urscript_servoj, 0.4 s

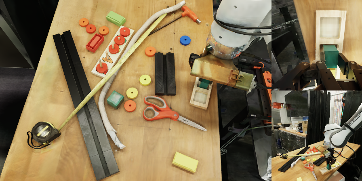R joints 5 -12 6 -154 1 143 114, 399 80 44, 0 1 -100, 97 -24 0, 23. Camera 574 450 685, 5 -44 -90, -100 -8 -1
servoj([0.0957, -0.2041, 0.1041, -2.6828, 0.0109, 2.4874, 1.9972])
rq_move(182)

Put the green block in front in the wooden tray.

servoj([0.0936, -0.1943, 0.1062, -2.6808, 0.0045, 2.4924, 2.0002])
rq_move(255)
